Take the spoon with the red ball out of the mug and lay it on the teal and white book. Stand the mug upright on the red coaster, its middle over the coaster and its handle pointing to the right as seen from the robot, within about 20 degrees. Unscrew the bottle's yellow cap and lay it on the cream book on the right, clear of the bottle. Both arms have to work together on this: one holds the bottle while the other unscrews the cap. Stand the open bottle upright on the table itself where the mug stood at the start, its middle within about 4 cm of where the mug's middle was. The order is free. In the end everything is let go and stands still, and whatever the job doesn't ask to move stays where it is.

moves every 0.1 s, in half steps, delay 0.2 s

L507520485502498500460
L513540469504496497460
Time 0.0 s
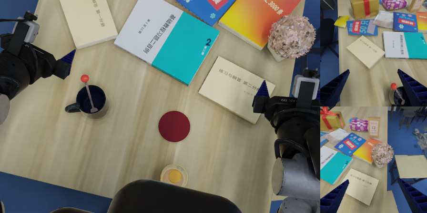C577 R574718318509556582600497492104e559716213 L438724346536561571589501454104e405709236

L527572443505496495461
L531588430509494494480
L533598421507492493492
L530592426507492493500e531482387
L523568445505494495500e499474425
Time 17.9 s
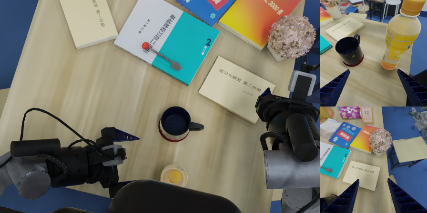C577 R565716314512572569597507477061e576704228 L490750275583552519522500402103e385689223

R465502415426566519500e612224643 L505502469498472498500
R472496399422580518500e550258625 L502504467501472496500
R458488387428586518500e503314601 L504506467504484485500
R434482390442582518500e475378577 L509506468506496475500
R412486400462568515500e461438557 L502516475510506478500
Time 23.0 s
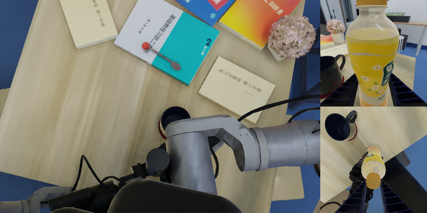C577 R510729264500600500579500438029e576656270 L514756266595510530530500405056e397703240

R500496502500398500490
R500494502500398500490
R500494502502400500490
R500494502502400500490
R500490500500414500490
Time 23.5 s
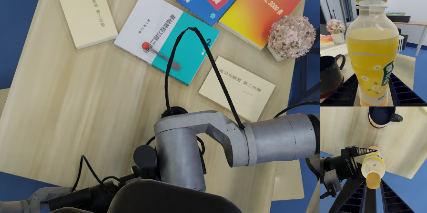C577 R510728264500600500595500532029e572654272 L514756266595510530530500405056e397703240

R500490500500432500490
R500484500502466500490
R500480500502494500490e496466503
R500488500e498472500
R503496504
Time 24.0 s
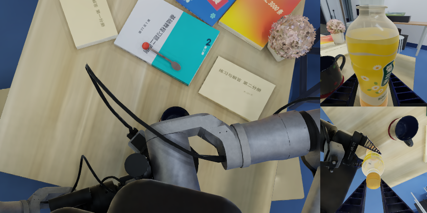C577 R509724264500600500568500573029e570651273 L514756266595510530530500405056e397703240

hold
hold
R502476502 L500484500
R503452504 L500470500
R528472544 L479456518500496498490
R554502580504500499490 L456452530500490500490
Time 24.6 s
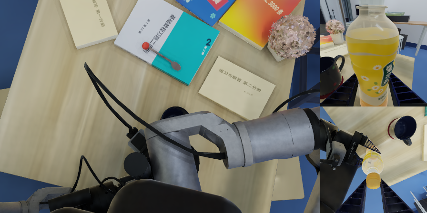C577 R510719264500600500568500573029e572647272 L514753265595511529529500404056e394701239

R567522592504504499490e556498474 L432472542500484500490
R566530590504504499490e549504475 L419486548500482498490
R569534592504504499490 L408502554500482500490
R568534588504502499490 L409504558500480500490
R568536588 L411504562500480502490
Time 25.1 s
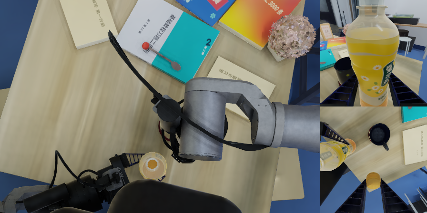C577 R525723287500600504567497574029e581646267 L497747275591510541541500409056e386692238

R566538588502504500490 L414502566500480502490
R566548586504504499490 L419502573500480502490
R565554584 L424502576500480502490
R557570573502504500490 L429500583500480500490e491488497
R552580568e486558502 L432500587500480500490e496494499
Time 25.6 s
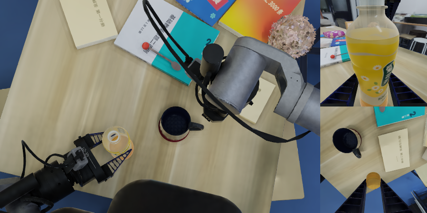C577 R542734311501600507566494575029e584652265 L476747293582511557557500418056e381685239

R543594551502502500490e478566502 L434500590502480502490
R534602545 L438500590502482502490
R533608537 L442508589502482502490
R534610535502504500490 L446516586502482500490
R526588522 L468532552502490500490
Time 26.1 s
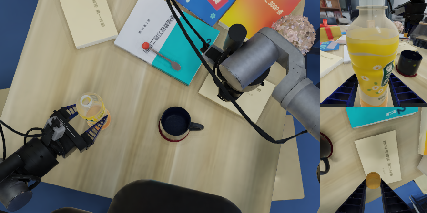C577 R552758326500600510567492574029e578665267 L460749314571511570570500429056e381685240

R518568511 L490542522
R507538507 L498534502
R504520499 L499516504
R502508500 L499504506
R499504496 L498502502
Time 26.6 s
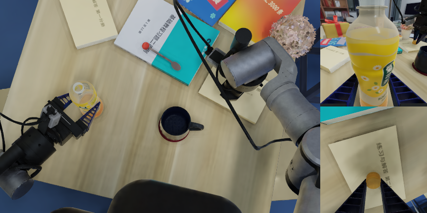C577 R556773330501599511568491573029e569674267 L456756321568510573573500432056e384690243

hold
hold
hold
hold
hold
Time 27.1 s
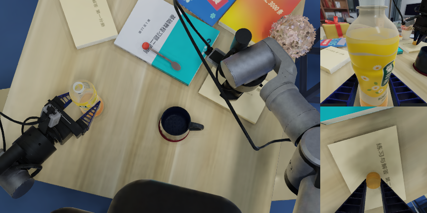C577 R556774329501599511568492573029e569675267 L456756321568510573573500432056e385690243

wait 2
R500500500500500500527 L498502500500500500540
R500500502500500500527 L498502500500500500540
R500490502500500500522 L492498491500500500534
R498482500500500500505 L487494486500500500514
R498454502 L470492465
R498432502 L455486449
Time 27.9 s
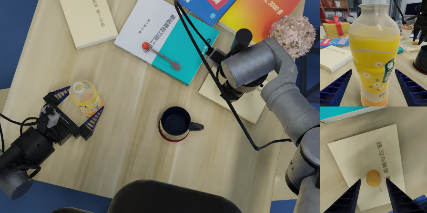C577 R556772329501599510568492573055e571673267 L454756319568511573573500432095e383688242

R497422507 L449488442
R494428503 L454488443
R494446503 L468492457
R496464503 L481496473
R498484502 L494496487
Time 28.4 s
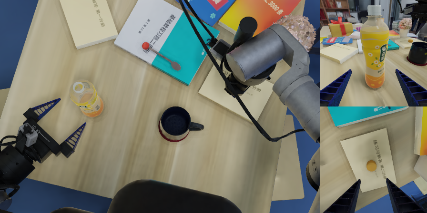C577 R556756329501599511568492573055e577666267 L442754307567511573573500432095e379682237

R498494502 L499498494
hold
hold
hold
hold
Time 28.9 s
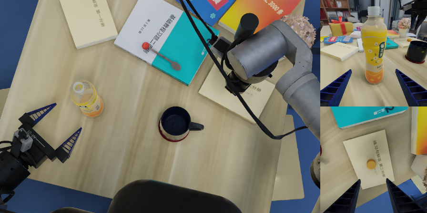C577 R556754329501599511568492573055e578664267 L441753306567511573573500432095e378681236

hold
hold
hold
hold
hold
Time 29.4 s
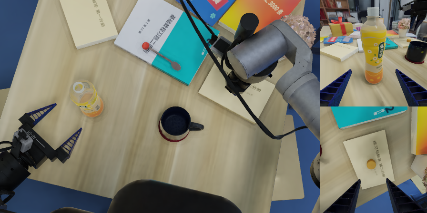C577 R556754329501599511568492573055e578664267 L441753305568511573573500432095e378681236

hold
hold
hold
hold
hold
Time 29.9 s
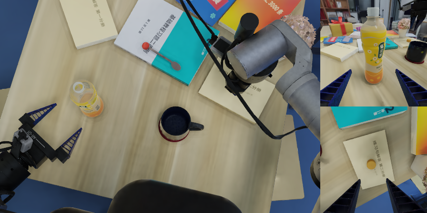C577 R556754329501599511568492573055e578664267 L441753305568511573573500432095e378681236

done
